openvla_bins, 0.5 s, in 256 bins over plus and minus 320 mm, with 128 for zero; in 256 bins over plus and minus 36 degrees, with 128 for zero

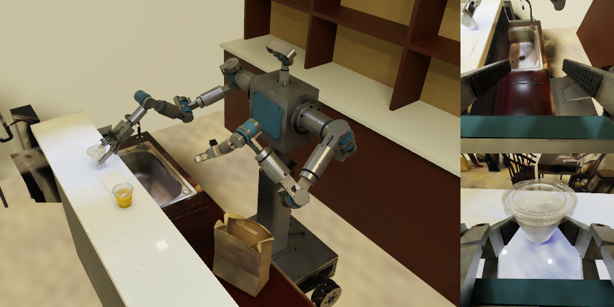R -619 25 1955, -66 75 -11, -62 -45 65, 64. L -105 20 1807, -37 19 91, 87 -28 41, 92. Base. Camera 1393, 0 -83 -56

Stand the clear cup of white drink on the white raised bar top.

127 130 129 128 127 129 211 128 128 128 128 128 128 252 128 128 128
